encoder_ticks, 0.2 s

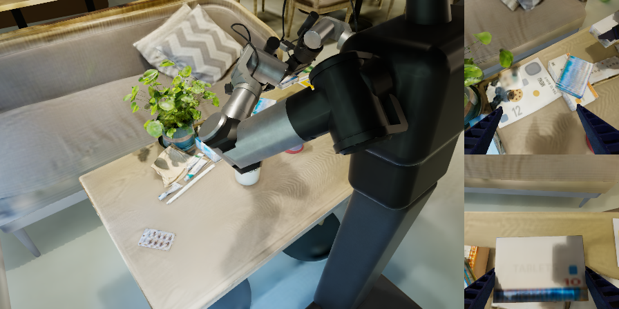R joints -49 -31 15 -65 -30 67 -75, 586 -271 120, 54 1 -84, 3 -100 0, 102. L joints -47 35 -39 -109 29 72 56, 493 22 217, 63 -35 -70, -49 -87 0, 95. Camera -254 653 839, 58 -44 -68, -61 -79 -1
1492,1699,2222,1308,1704,2815,1191,102,1512,2445,1605,809,2374,2868,2686,95

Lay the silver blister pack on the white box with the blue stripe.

1492,1699,2222,1308,1704,2815,1191,99,1551,2472,1638,738,2354,2915,2652,95
